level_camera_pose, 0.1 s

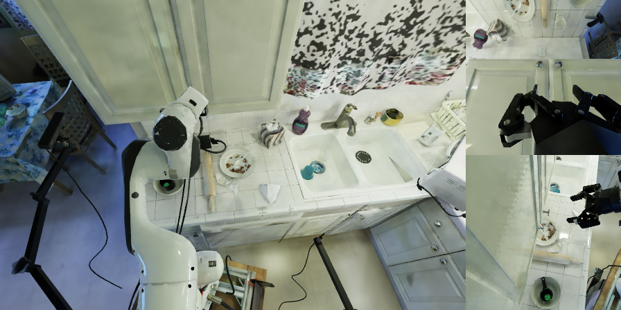R -162 538 559, -10 57 81, -99 0 -12, 83. Camera 1165, 0 83 56, 100 0 0
R460635390490557581401500488083

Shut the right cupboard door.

done
